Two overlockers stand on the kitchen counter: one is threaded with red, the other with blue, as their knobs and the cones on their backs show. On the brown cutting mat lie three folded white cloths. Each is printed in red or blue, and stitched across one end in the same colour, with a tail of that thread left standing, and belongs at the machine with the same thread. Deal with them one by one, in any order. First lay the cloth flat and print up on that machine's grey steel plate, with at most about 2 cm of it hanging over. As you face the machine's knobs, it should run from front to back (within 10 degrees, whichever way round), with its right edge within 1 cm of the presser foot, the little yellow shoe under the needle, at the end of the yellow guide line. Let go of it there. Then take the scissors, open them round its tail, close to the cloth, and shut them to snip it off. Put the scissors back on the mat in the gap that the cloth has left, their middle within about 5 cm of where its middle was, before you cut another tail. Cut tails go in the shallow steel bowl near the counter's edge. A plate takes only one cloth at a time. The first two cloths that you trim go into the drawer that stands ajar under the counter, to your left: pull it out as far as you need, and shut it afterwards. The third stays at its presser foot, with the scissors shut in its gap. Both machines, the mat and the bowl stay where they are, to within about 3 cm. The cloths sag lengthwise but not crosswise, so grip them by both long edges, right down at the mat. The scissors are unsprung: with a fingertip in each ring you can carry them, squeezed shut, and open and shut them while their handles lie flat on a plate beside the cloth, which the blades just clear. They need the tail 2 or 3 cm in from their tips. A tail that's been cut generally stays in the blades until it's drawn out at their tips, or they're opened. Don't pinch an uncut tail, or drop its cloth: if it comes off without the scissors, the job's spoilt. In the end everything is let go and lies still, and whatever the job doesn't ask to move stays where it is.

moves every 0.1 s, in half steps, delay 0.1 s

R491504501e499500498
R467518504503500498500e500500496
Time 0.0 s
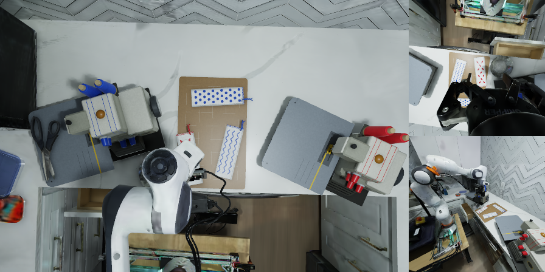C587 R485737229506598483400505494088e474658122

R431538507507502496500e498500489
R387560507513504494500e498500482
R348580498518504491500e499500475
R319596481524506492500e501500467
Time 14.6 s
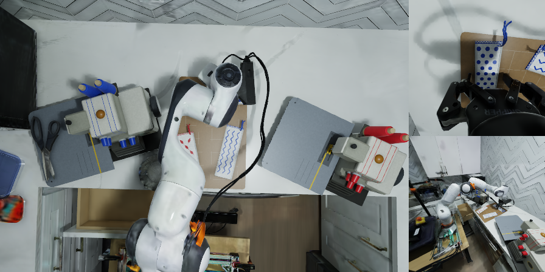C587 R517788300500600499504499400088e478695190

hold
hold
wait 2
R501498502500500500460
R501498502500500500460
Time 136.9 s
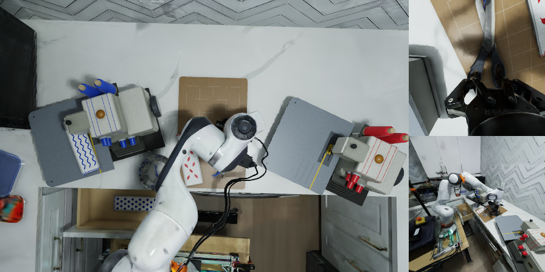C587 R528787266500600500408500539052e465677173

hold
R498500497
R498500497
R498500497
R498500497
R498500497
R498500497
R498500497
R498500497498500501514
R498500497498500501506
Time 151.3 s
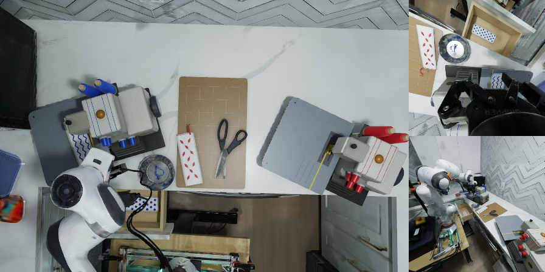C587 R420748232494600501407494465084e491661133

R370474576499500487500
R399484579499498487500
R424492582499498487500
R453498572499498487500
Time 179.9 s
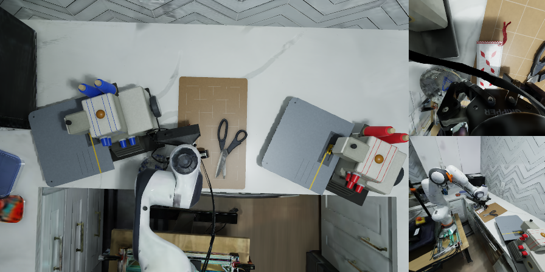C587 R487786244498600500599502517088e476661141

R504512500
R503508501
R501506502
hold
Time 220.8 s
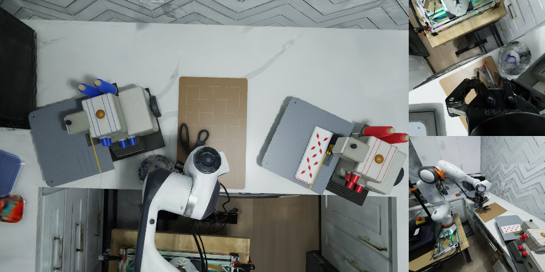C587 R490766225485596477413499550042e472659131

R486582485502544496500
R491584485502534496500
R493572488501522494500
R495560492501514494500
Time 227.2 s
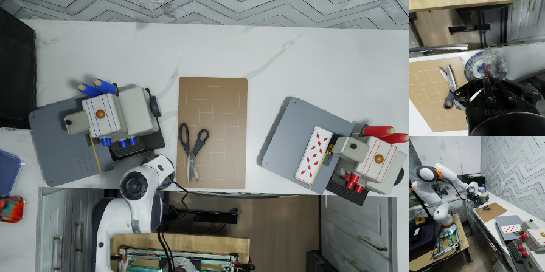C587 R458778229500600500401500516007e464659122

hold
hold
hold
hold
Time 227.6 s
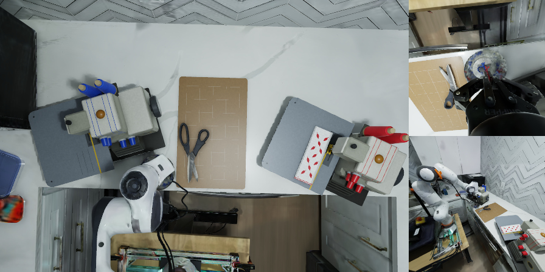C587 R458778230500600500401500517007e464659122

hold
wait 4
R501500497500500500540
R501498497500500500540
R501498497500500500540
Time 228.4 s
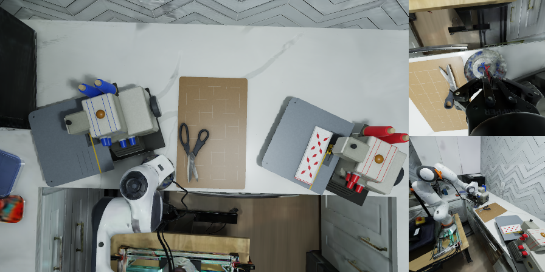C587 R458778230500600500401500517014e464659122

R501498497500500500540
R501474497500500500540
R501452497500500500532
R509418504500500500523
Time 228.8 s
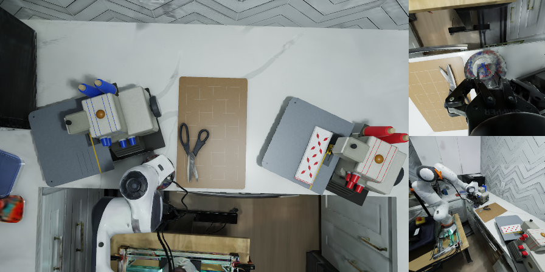C587 R458777230500600500401500517051e464659122

R517392508502500499513
R540400522
R559418534503496501500
R591456556501492502500
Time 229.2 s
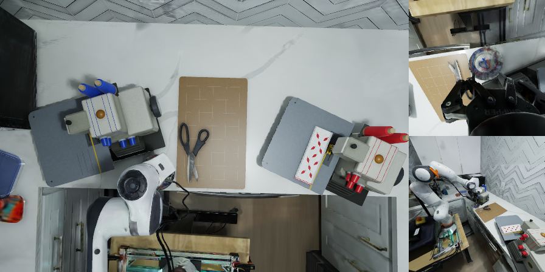C587 R461764232500600500402500519069e464659119

R616484577498490501500
R628512600497490502500
R628530619495488503500
R602548627496488505500
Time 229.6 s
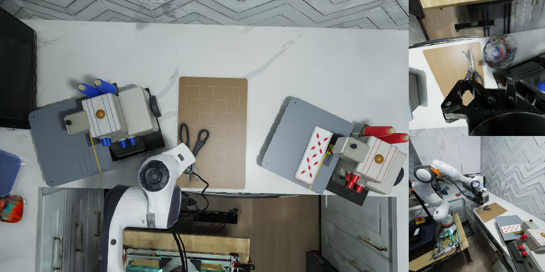C587 R477760241502600501402502518069e468659125

R581558631499488506500
R550564619500488504500
R529564604502488503500
R512572577502490503500
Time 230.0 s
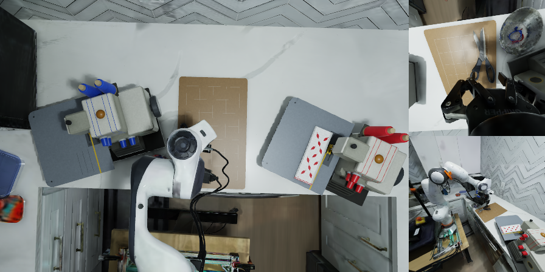C587 R490767255501600499401501515069e477661143

R506576555504492502500
R502564537504494502500
R498550527506494501500
R498526523506496501500
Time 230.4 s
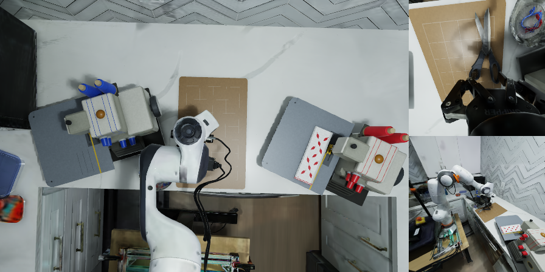C587 R492778261500600497401501513069e481665152

R497510518506496501500
R496500517506498501500
R496496517507498500500
R496496517507498500500
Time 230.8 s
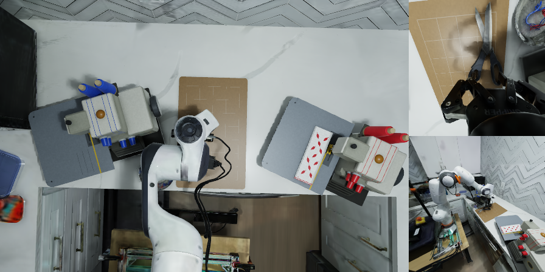C587 R492781262500600497401500513069e482665154

R496498517506498501500
R496498512
R497500507
R498500504
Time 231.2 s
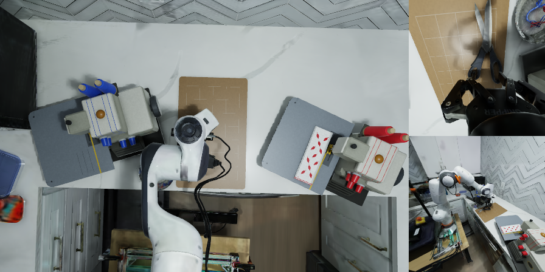C587 R492780263500600499401500512069e482665154

R499502503
hold
hold
hold
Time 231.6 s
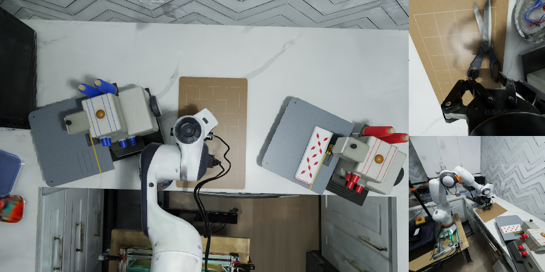C587 R491781264500600500401500512069e482666154

hold
hold
hold
hold
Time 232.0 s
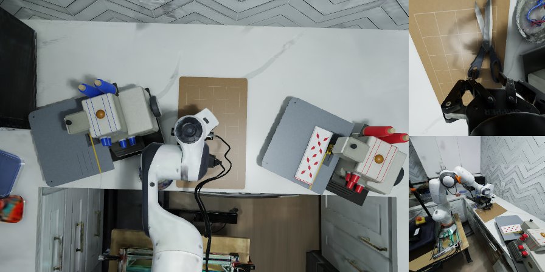C587 R492781264500600500401500512069e482666155

hold
R500500500
R501502502
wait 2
R501508502
R501512502
R501518502
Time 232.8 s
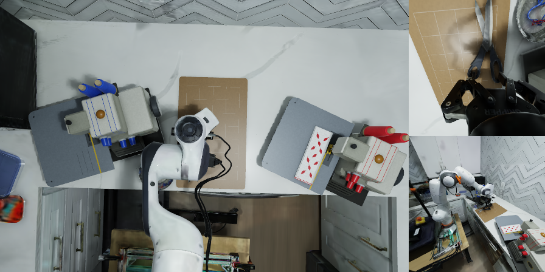C587 R492781264500600500401500512069e482666155

R501520502
R502522499
R502522499
R503520498
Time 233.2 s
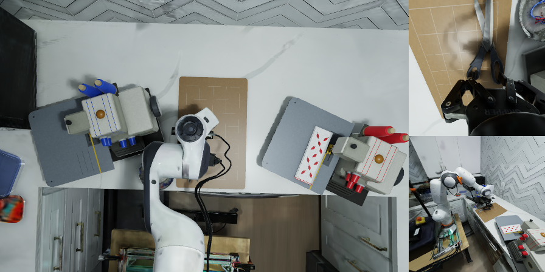C587 R491784264499600499401499512069e483667157

R502520496
R504514495
R504510495
R504506495
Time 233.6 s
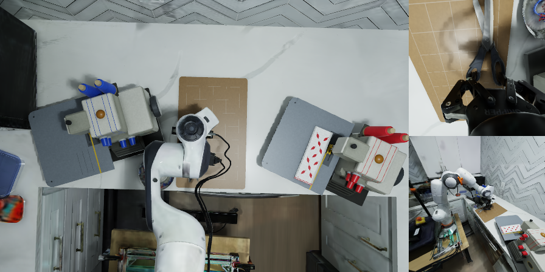C587 R491786265498600499401498512069e484667158

R503504493
R503504493
R503504493
R503504493
R503504493
R503502493
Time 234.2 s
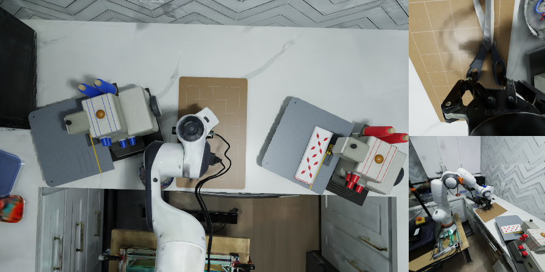C587 R492786265499600500401499511069e484667158

R503500493
R501500494
R501500494
R501500494
R501500494
R501500494
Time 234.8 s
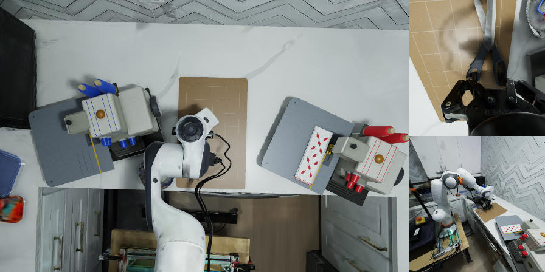C587 R492787265499600500401499511069e484667158

R500498496
hold
hold
R500498500500500500460
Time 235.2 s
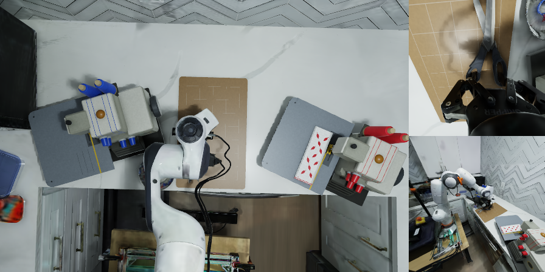C587 R492787264500600500401500512069e484667157

R500498500500500500460
R500498500500500500460
R498500501500500500460
R498498504500500500460
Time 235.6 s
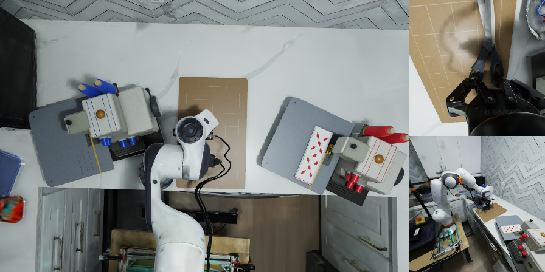C587 R492787264500600500401500512040e483667157

R497500502501500502465
R497502502501500502475
R497502502501500502478
R497502502501500502478
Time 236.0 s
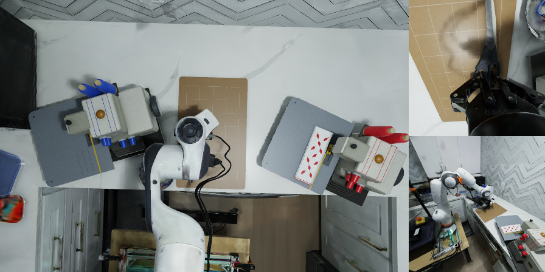C587 R492786264500600500401500512022e483667157

R497502502501500502478
R497502502
R497502502
R497502502
R497502502
R497502502
R497502502
R497502502
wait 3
R497502499500500500514
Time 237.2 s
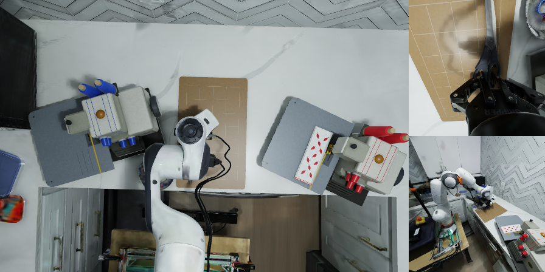C587 R492786264500600500401500512022e483667157

R497502499500500500505
R497500499500500500505
hold
R505484497
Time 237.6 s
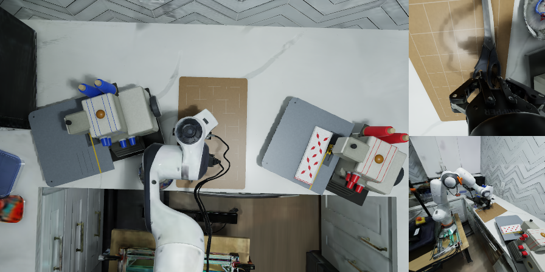C587 R491786264499600501401499512027e483667157

R505468497
R505458497
R507450496
R507452496
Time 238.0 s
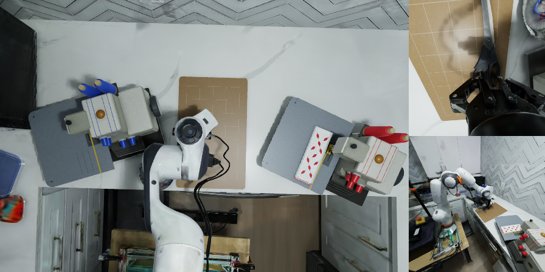C587 R491786265499600502401499513027e483667157

R507460493
R506468494
R506474494
R506476494
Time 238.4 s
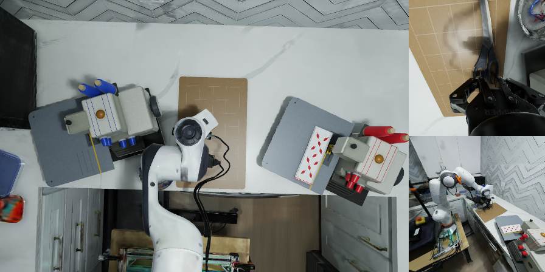C587 R491783265499600502401499513027e482666155

R506476494
R508478497
R506482501
R506490501
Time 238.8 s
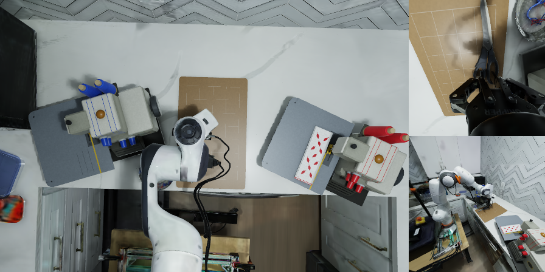C587 R491781264500600501401500513027e482665154

R503498501
R503504501
R500506500
R498506501
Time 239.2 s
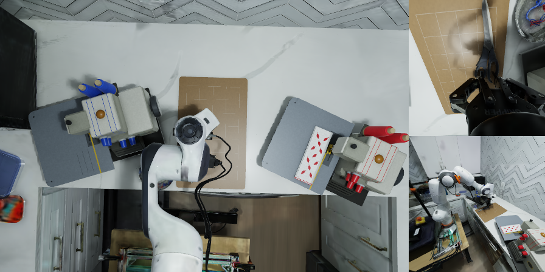C587 R492779264500600501401500512027e482665154

R497506502
R497506502
R497506502
R497504502
R499504503
hold
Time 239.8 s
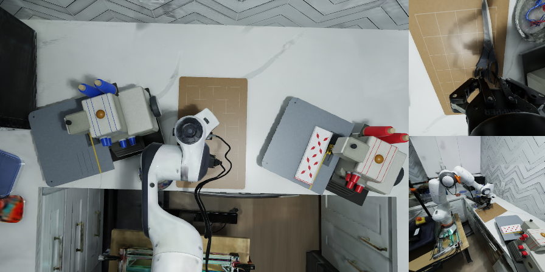C587 R492780264500600500401500512027e482665154

hold
hold
hold
R507478500500500500540
R517458497500500500540
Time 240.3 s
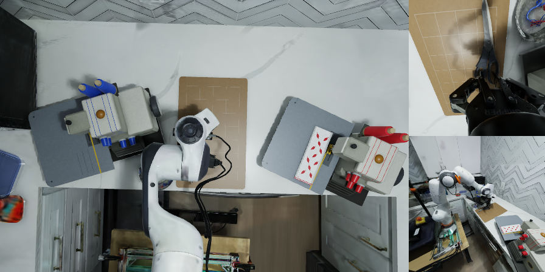C587 R492780264500600500401500512028e482665154

R532422480500500500540
R542390462499500498540
R547368443499498498539
R546360429499498498530
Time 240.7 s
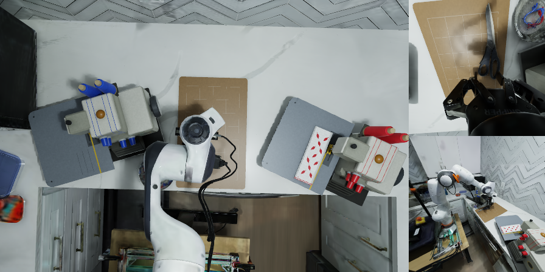C587 R496772263499600500401499513063e481664151

R538374429499498498521
R534394434499500498511
R524426448
R518452461
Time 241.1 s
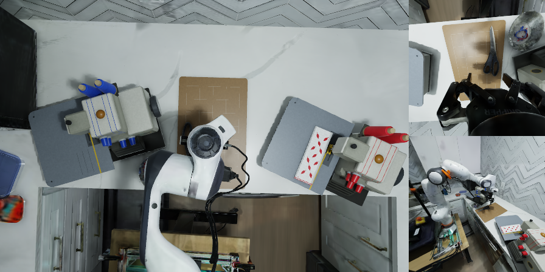C587 R502754255500600501401500512088e477661141

R511476472
R506490480
R506496482
R505496485
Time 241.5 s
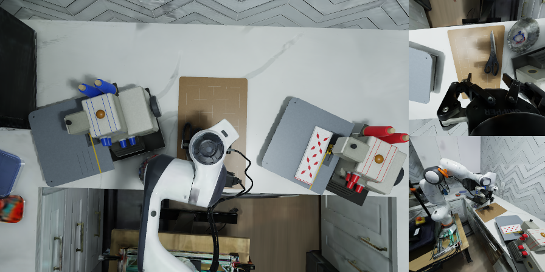C587 R503749253500600501401500512088e476660137

R505496485
R503496486
R501496490
R497496492
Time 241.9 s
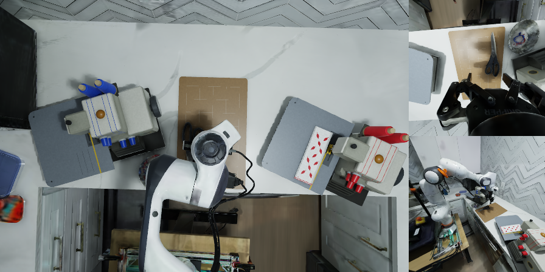C587 R504749252500600500401500512088e476660137

R495498496
R495500496
R496502498
hold
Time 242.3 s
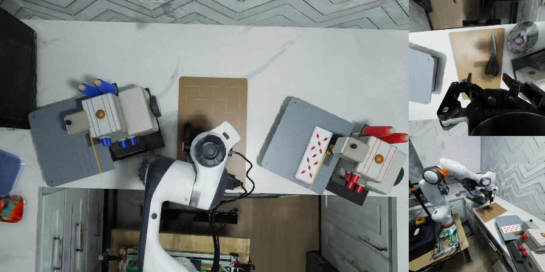C587 R504749251500600500401500512088e475660136

hold
hold
hold
hold
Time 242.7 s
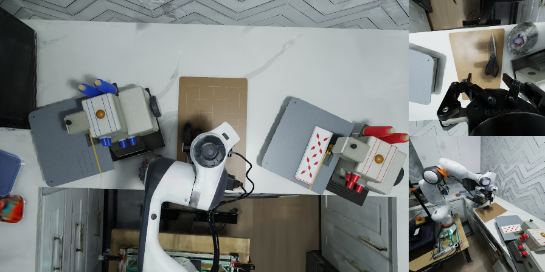C587 R504749251500600500401500512088e475660136

hold
hold
hold
hold
